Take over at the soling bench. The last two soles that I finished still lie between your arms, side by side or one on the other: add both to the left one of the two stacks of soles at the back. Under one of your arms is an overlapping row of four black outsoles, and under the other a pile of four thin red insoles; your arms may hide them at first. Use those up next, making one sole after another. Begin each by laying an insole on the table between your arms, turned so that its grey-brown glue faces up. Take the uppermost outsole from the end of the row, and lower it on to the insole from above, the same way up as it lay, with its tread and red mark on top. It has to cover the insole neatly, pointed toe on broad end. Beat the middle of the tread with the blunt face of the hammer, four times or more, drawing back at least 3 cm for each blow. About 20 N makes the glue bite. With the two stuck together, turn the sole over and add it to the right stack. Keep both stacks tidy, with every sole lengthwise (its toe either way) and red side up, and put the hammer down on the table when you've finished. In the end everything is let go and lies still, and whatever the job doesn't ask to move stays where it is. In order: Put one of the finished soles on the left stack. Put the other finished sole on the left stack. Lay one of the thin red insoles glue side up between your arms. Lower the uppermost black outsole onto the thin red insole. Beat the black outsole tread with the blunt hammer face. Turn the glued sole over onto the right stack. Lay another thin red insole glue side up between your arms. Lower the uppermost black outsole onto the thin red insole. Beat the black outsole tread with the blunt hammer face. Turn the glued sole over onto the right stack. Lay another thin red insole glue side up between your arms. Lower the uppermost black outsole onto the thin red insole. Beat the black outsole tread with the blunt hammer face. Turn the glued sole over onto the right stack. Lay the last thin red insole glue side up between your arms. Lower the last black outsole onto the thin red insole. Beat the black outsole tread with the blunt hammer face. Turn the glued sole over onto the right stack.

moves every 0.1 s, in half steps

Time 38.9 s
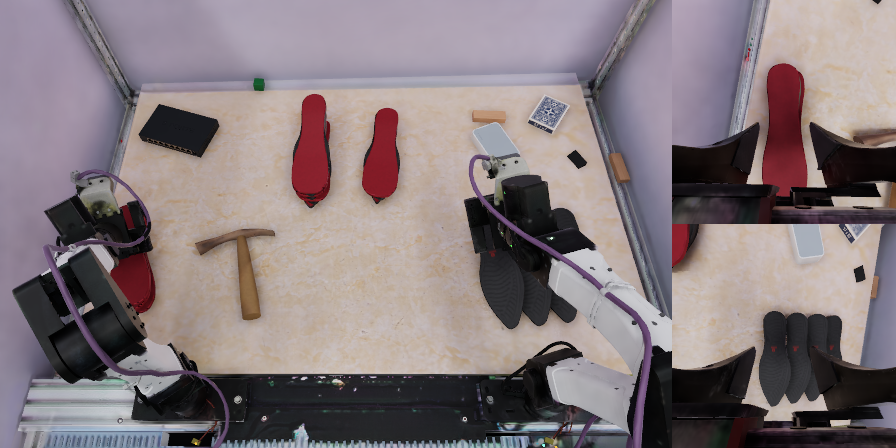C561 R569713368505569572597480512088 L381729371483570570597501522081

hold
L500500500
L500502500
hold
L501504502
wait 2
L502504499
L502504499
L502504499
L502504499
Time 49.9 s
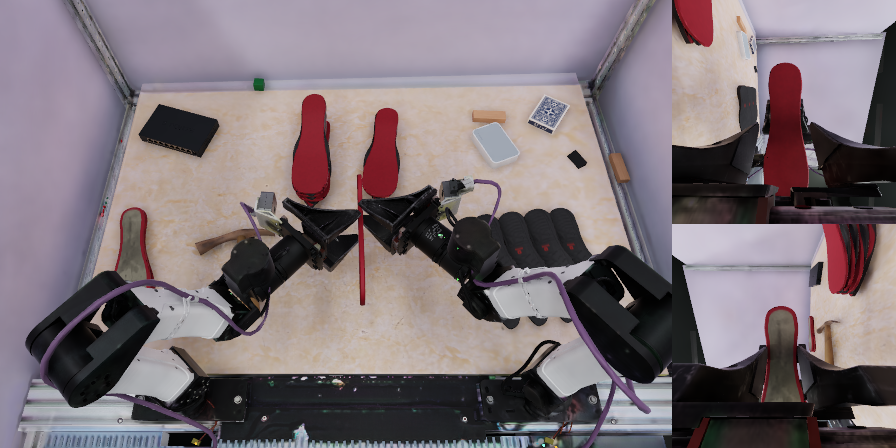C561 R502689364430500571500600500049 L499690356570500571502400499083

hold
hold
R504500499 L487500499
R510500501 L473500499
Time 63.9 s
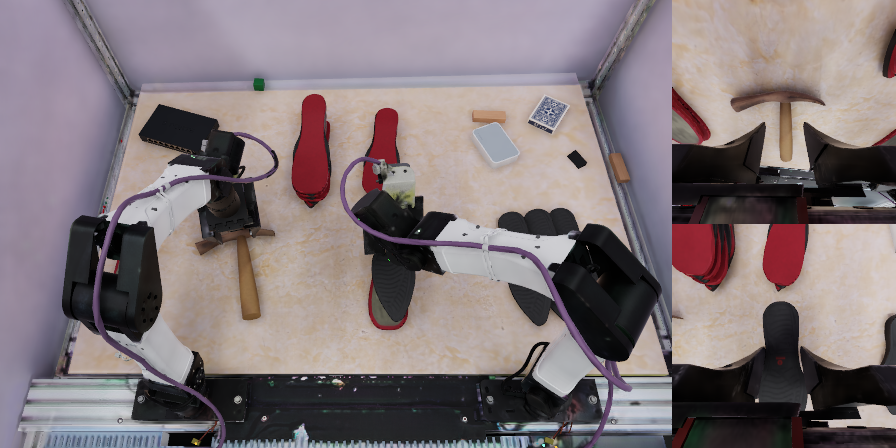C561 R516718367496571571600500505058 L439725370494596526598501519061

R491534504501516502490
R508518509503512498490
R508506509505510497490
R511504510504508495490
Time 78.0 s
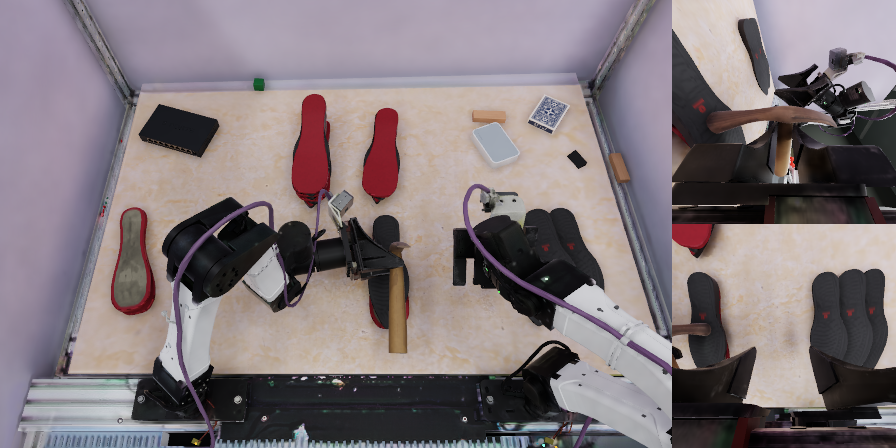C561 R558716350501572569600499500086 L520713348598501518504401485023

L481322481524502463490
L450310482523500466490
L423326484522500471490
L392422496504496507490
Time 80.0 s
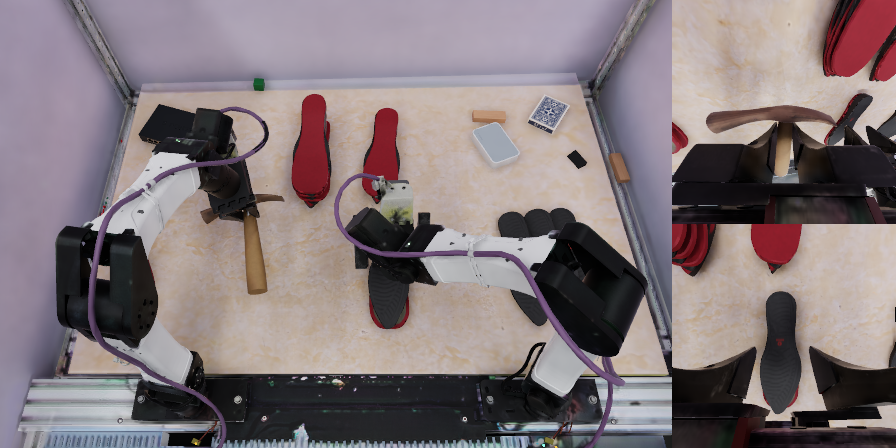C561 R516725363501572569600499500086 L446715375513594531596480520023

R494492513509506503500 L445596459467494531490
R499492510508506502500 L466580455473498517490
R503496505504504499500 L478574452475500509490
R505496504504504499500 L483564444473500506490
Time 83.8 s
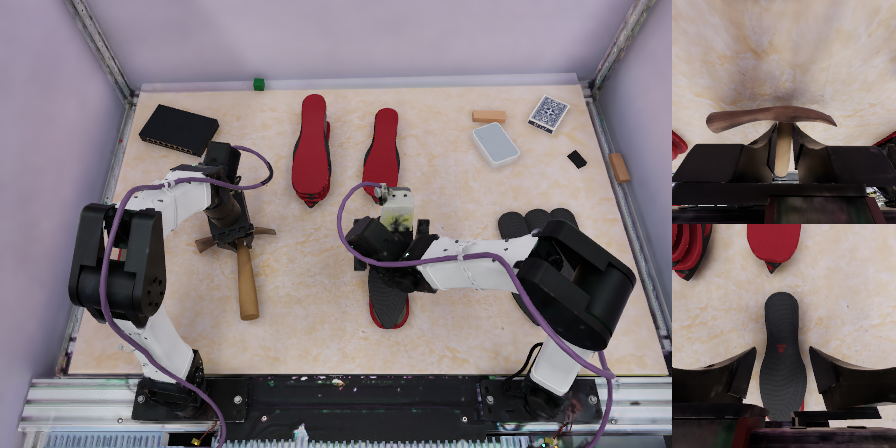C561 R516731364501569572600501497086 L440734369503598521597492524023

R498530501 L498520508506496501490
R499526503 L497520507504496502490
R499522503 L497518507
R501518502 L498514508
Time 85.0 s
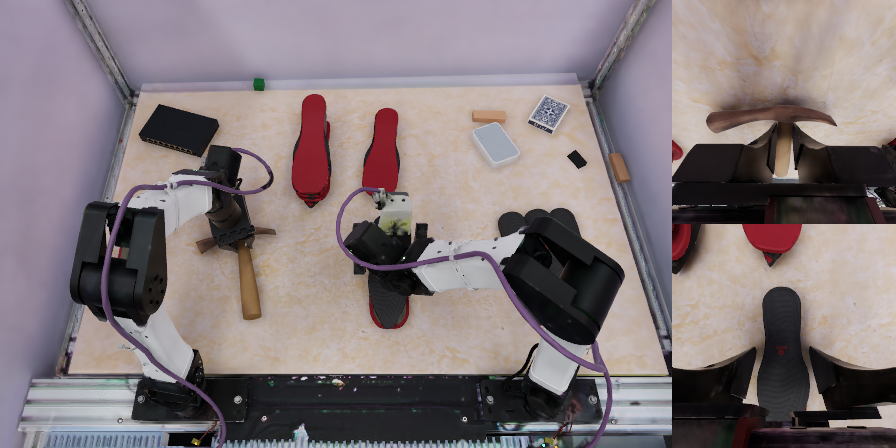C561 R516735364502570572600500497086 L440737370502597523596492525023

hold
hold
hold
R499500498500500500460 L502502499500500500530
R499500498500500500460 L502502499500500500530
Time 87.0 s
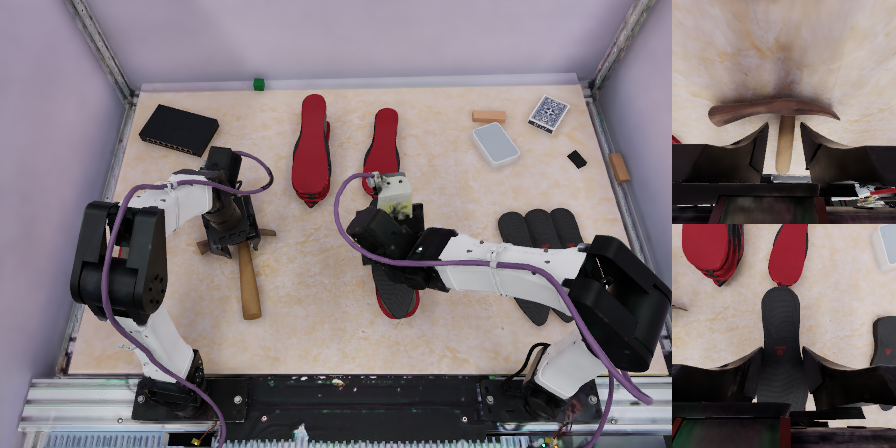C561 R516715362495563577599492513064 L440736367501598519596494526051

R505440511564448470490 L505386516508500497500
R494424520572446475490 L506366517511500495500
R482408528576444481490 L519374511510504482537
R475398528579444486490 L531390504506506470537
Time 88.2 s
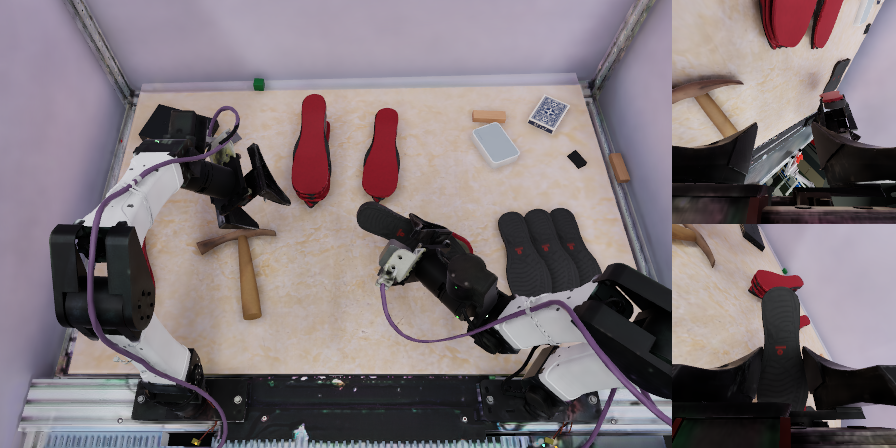C561 R518706363437512577547428550064 L462705371567572520570430514087

R467398486581424485490 L600426511516524404500
R469402477582422483490 L599426512515524402500
R469402470582420483490 L596422509516524404500
R470408465583420482490 L595414510519526404500
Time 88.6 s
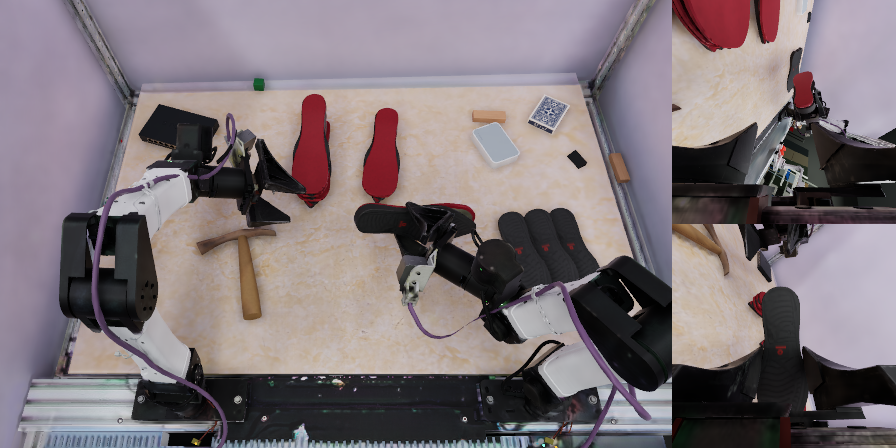C561 R518700363417503556524412540064 L474701373590539518537408512087

R469416463582418480490 L592414495522526416500
R470416465584418479490 L588412485525524424500
R450416468579426482490 L583422463523522440500
R436432468569434481490 L582432439521520451500
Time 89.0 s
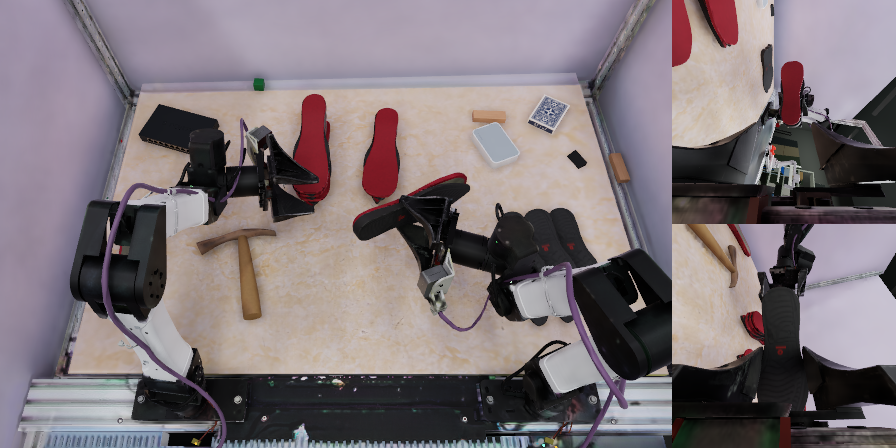C561 R516693362405499531507402519064 L481697376597517517516402508087

R415458469546452487490 L574438430518518462500
R405476476529468493490 L561444432519516471500
R427486483517482496490 L539448453520510480500
R459486496512492500490 L516456485518502488500
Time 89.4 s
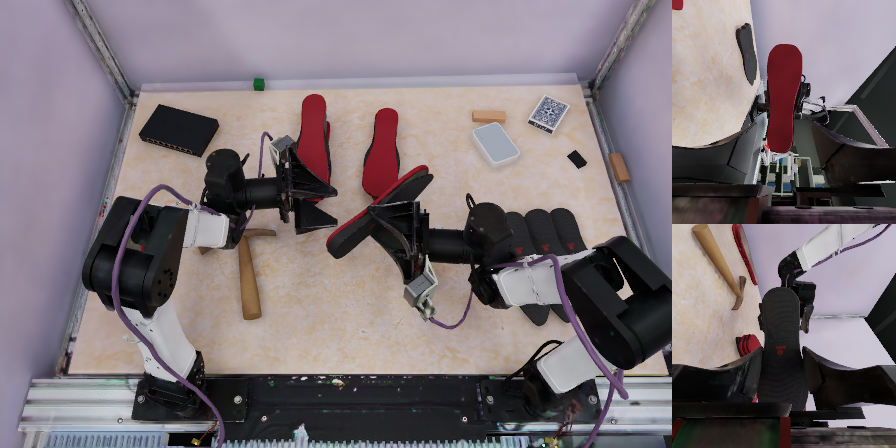C561 R503692355400502509498400505064 L491692366600503508503400505087

R489474509513500501490 L505470497515500493500
R498466516515502505490 L505480497511498495500
R497466514513502506490 L504484495511498495500
R497464514513500506490 L504484495511500495500
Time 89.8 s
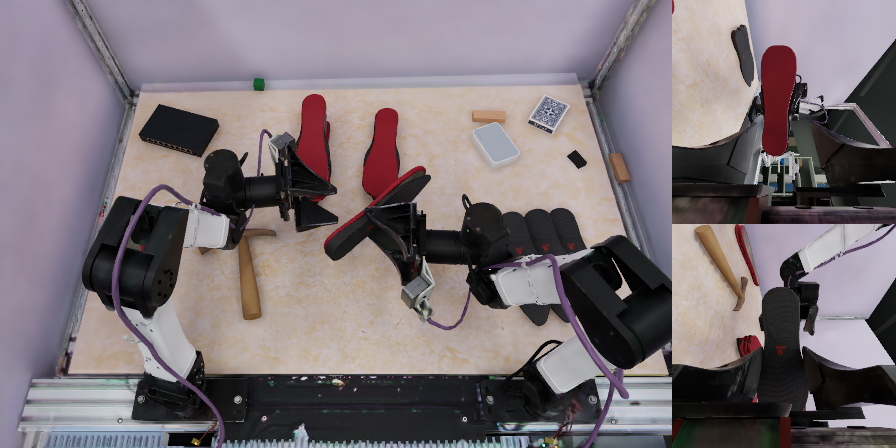C561 R502692356400503509498400504064 L491691366600501509501400503087

R498468511510500505490 L503488498509500496500
R500476507509500503490 L502490499506500498500
R501486502 L500494500
R502492499
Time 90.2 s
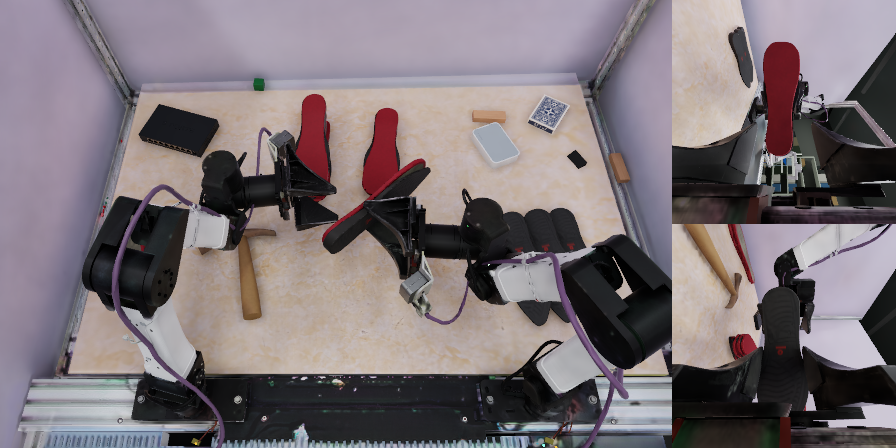C561 R502689357400501510499400501064 L491690366600500509500400500087

R502492499
R502494499
R502494499
R501494497
R499494498
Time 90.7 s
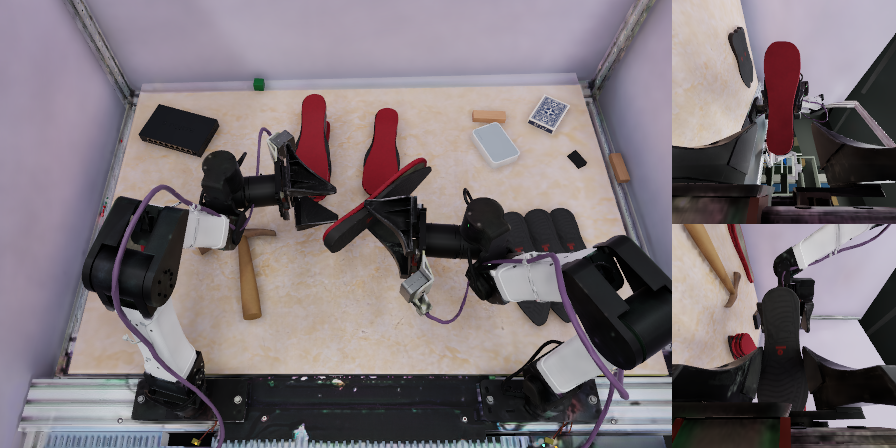C561 R502689358400501510499400500064 L491690366600500509500400500087

R499496498
hold
hold
hold
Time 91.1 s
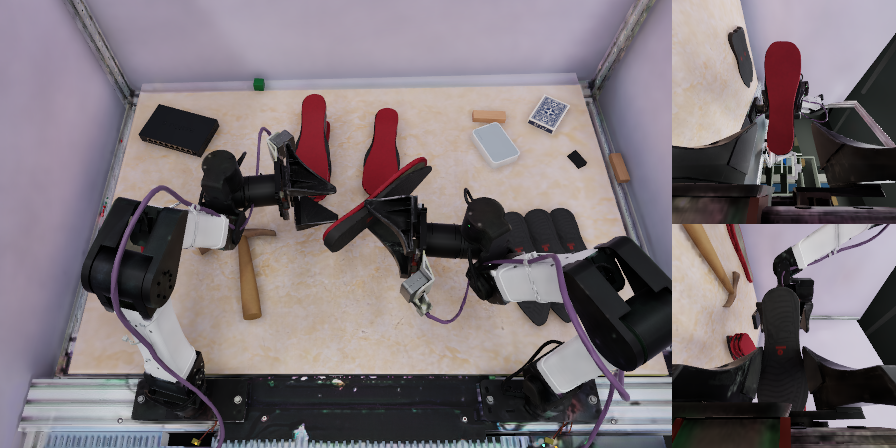C561 R502688357400500510500400499064 L491689366600500509500400501087

hold
hold
hold
L511502488503500498500
L521502477
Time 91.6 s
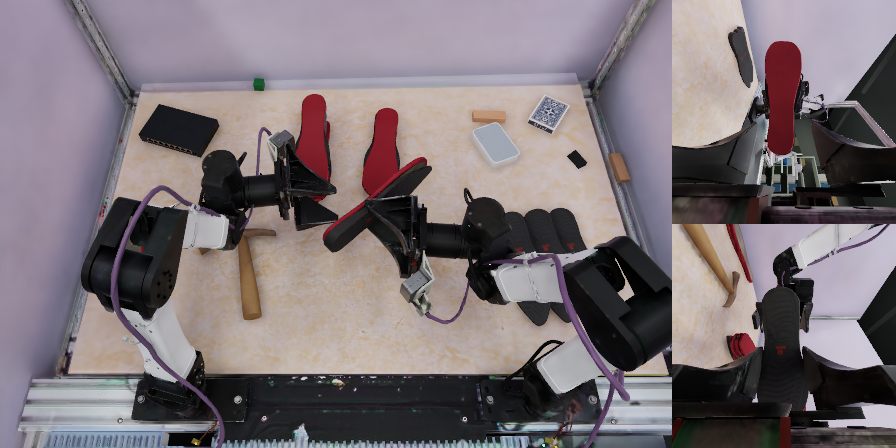C561 R502688357400500510500400499064 L492690366600500509500400500087

L521502477
L523502473
L518498476505500497500
L518500476505500497500
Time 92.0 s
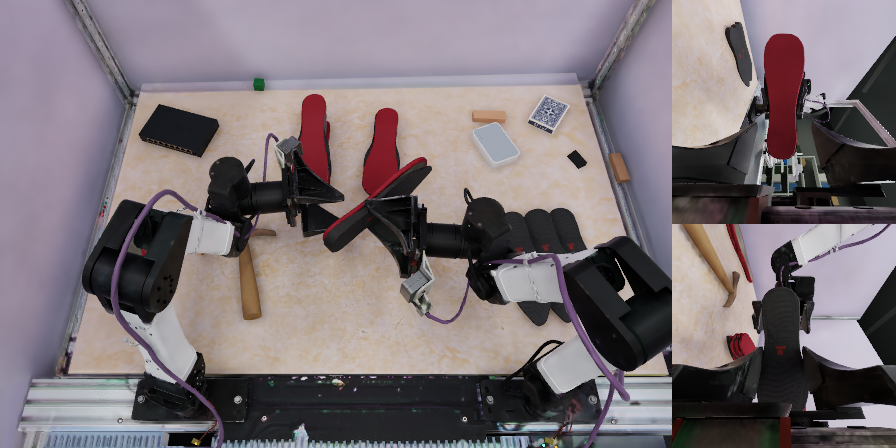C561 R502688357400500510500400499064 L495690363600500508500400500087

L518500476505500497500
L514500481
L512498482
L512498482505500497500
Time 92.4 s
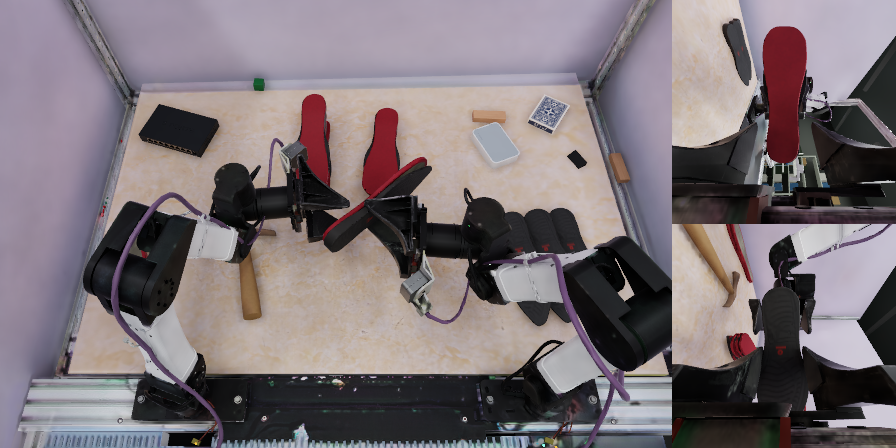C561 R502688357400500510500400499064 L497690360600499508499400499087

L512498482
L511500483
L508500487
L503500491
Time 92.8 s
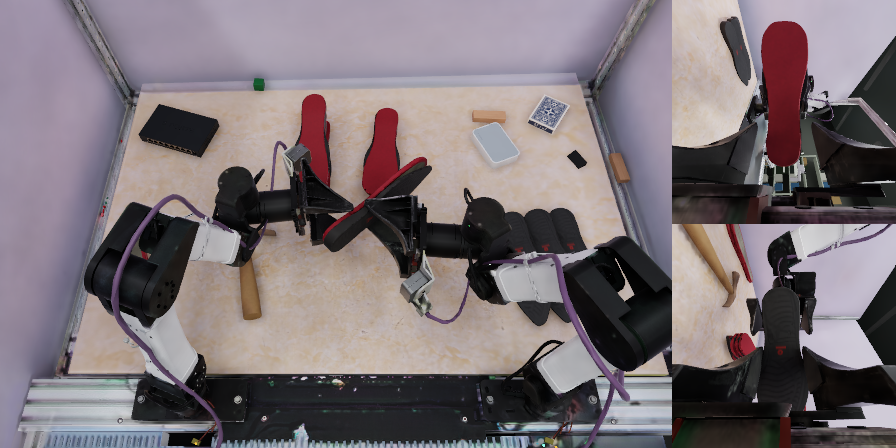C561 R502688357400500510500400499064 L498691359600499508499400498087

L502498492
L502498492
L502498492
L502498492
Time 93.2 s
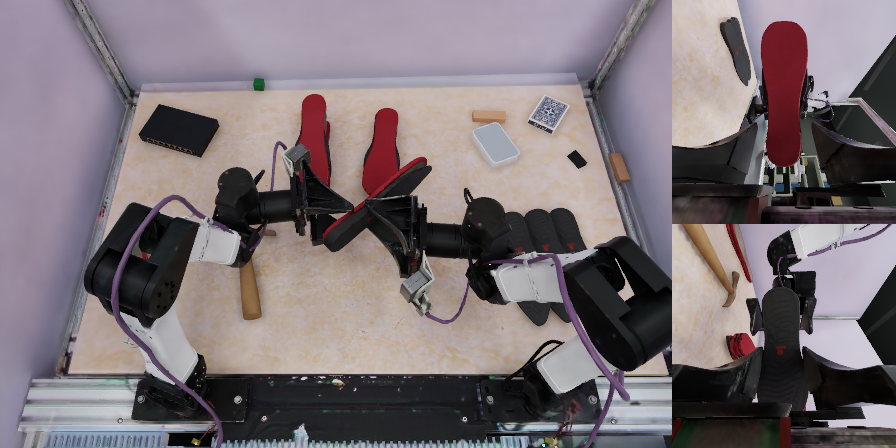C561 R502688357400500510500400499064 L499691358600499508499400498087

L501498494
L502498496
hold
hold
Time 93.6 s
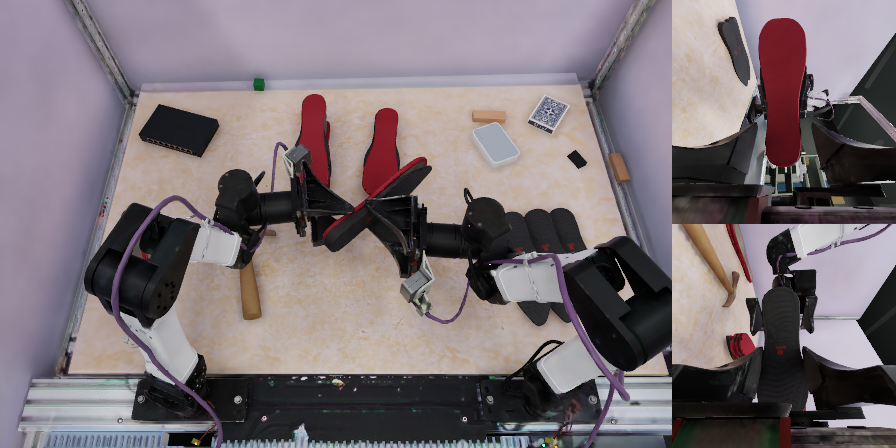C561 R502688357400500510500400499064 L499690358600498508498400496087

hold
hold
hold
L498502501497500499460
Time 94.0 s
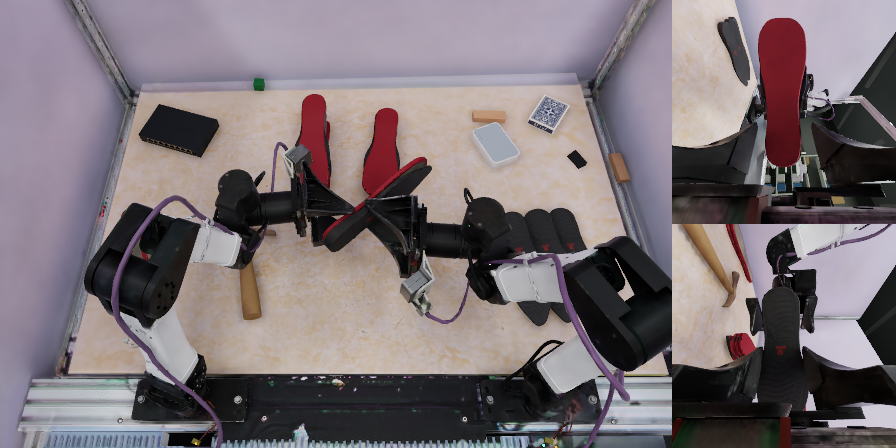C561 R502688357400500510500400499064 L499690358600498508498400496082

L498502501497500499460
L500502500499500498460
L500502500500500500477
L500502500500500500478
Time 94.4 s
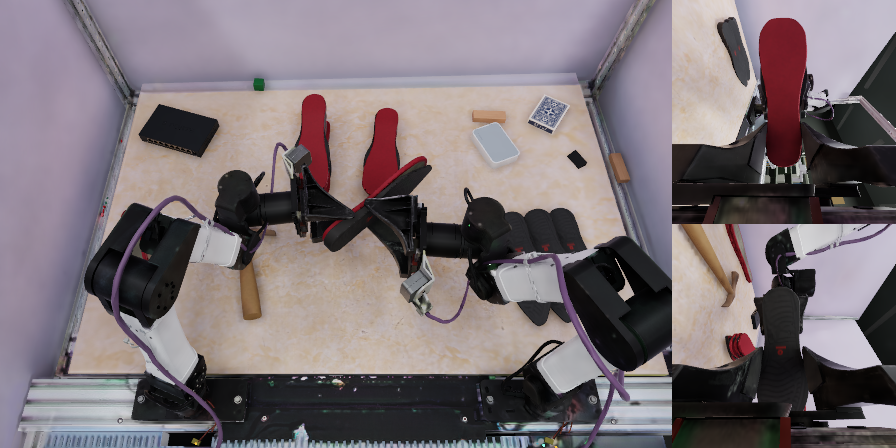C561 R502688357400500510500400499064 L499690357600497508498400496054

L500502500500500500478
R500504500498500501525
R500504500498500501525
R500504500498500501523
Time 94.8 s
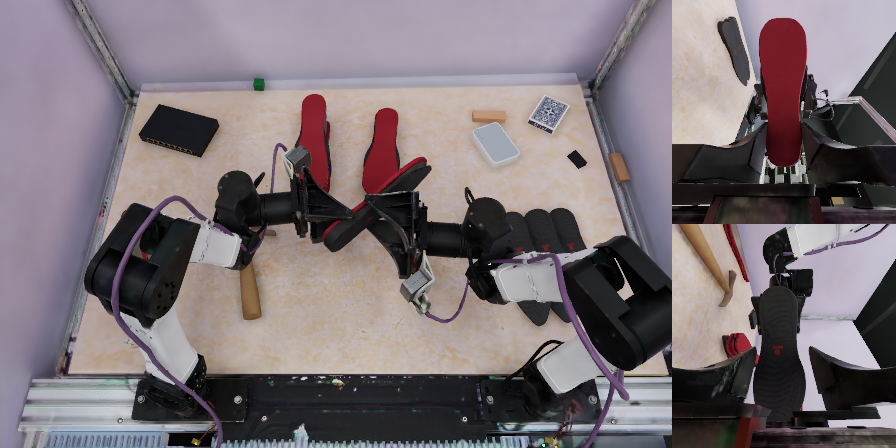C561 R502687358400499510501400496086 L499690357600498508498400497054

R502510499
R502514499493500497500
R502514499492500495500
R501514497492500495500
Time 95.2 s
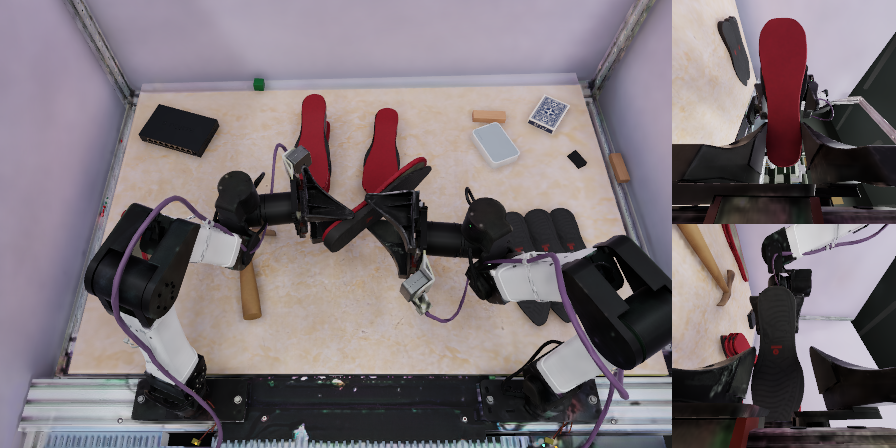C561 R502687358400498510501400496087 L499690357600498508498400497054

R508514490493500497500 L497500507
R514512481493500497500 L494500509
R533508459494502499500 L489500519
R550508441493502500500 L484500527502500503490
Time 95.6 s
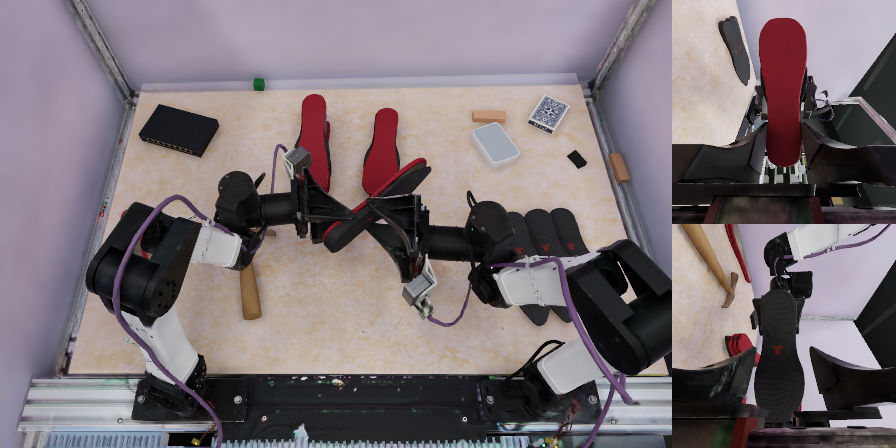C561 R504687355401499510501400498087 L499691357600498508498400498054

R559506447482512505500 L490504543510494515490
R556506466468520509500 L495504558517490527490
R548512490449532514500 L511510572528482544490
R545514511438542519500 L519514576535476558490
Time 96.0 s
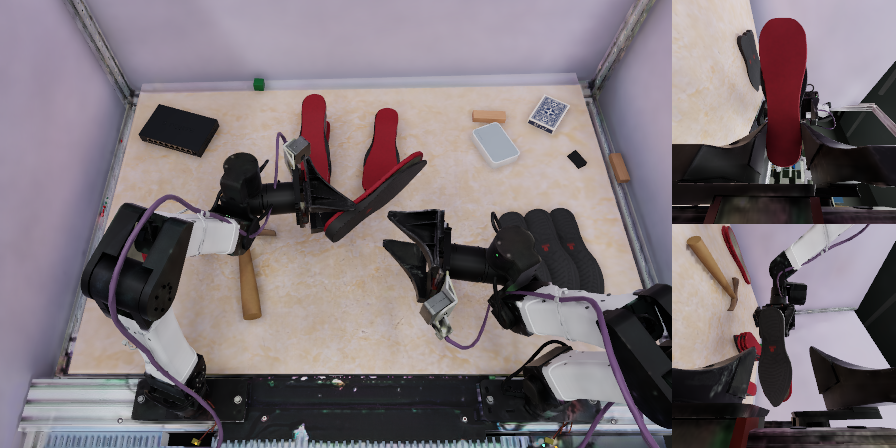C561 R511685349402495518506401508087 L499693366599509514510401492054

R542516525430550521500 L522524578539470568490
R543522529424552523500 L525540575536470574490
R546528530420554524500 L523552568534470578490
R550536532420556524500 L517550570535470580490
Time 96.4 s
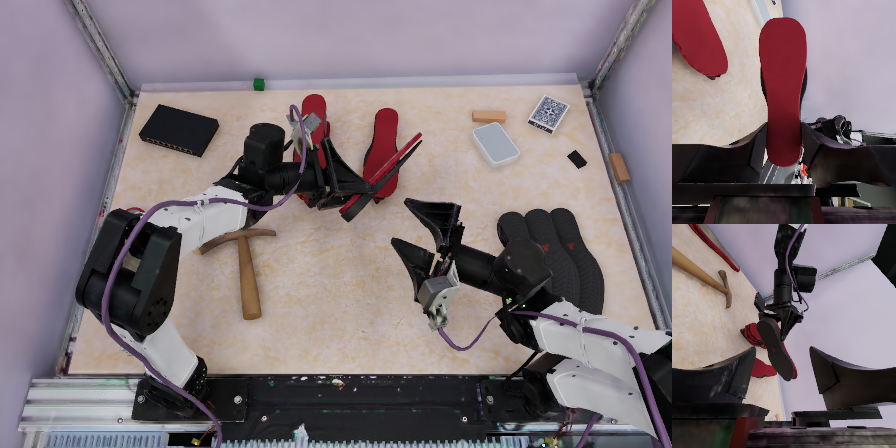C561 R516682352409492540523408533087 L505696377589535531542412478054

R550544532417556523500 L514546577538468580490
R551548534416556521500 L511548583538466580490
R552544536416556521500 L510548584538466580490
R552528536422558522500 L506540587540466579490
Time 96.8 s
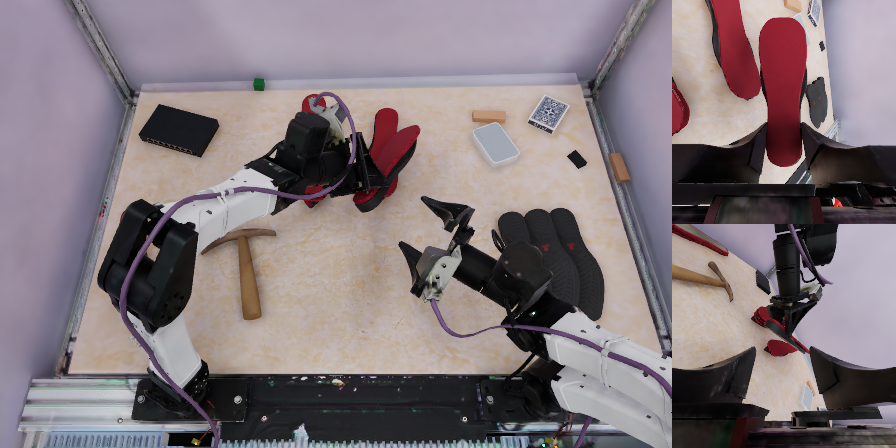C561 R521686355421502561542428556087 L510704386566556549573437473054

R551522531424558523500 L504530590541466578490
R551524527424558523500 L503520593543466577490
R550526522424556523500 L503514593543464577490
R551526519425556525500 L501510590543464577490
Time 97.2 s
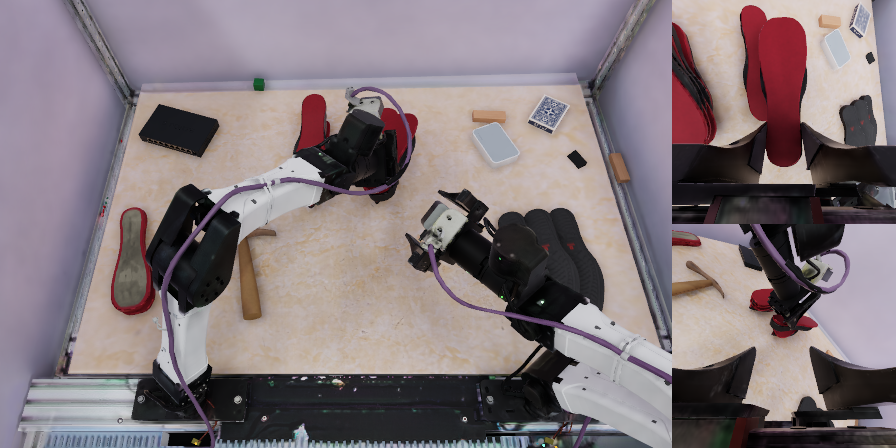C561 R527687360437517576564455563087 L515711398537564567593471476054

R551524517427556524500 L492516579537468564490
R550528515427556524500 L483522569532474553490
R549528513429554523500 L472520552521480536490
R554526513433554522500 L474510541515486523490
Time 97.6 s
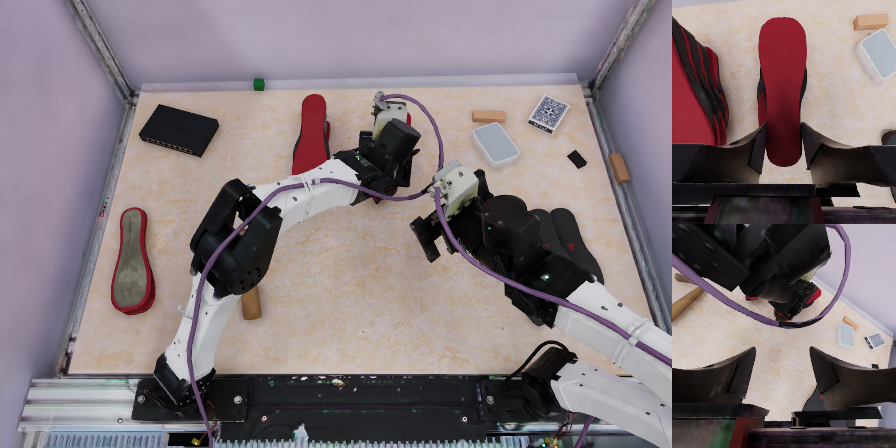C561 R531688363451535580579480558087 L516718405517563576598496482053

R545524507444544517500 L482486531512492511490
R536520500458534513500 L491466527512494504490
R524514496474522507500 L492464524511494502490
R517508496486514504500 L495464522510494501490
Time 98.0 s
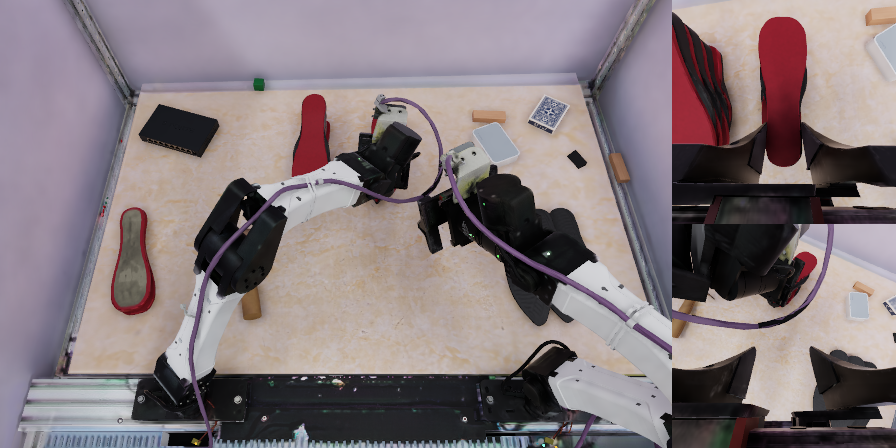C561 R536691363462552577589499545087 L515721406513563577599501483053

R513500501494510502500 L495464522510496501490
R512494504498508501500 L497464521510496501490
R510490508503506501500 L498468518510496501490
R511488510503506501500 L498478511507498500490
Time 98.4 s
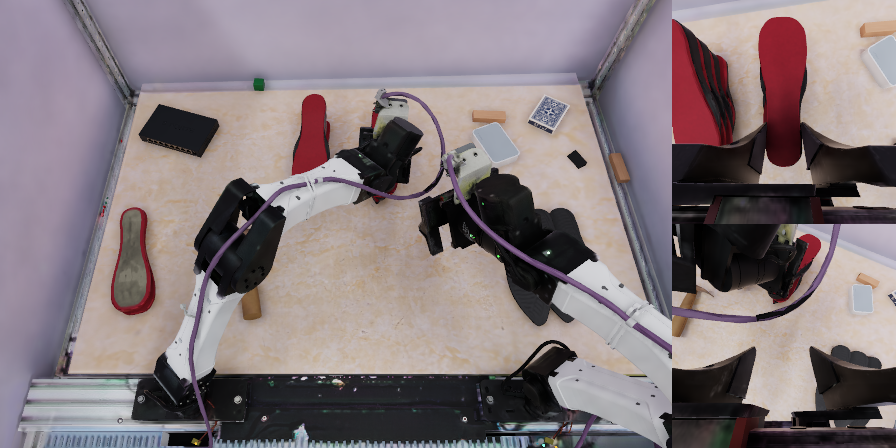C561 R537692363463554576590501543087 L515718408512560579599501484053

R508488509504504499500 L496490505
R504490507 L498496501
R502496503 L501496502
L503496501
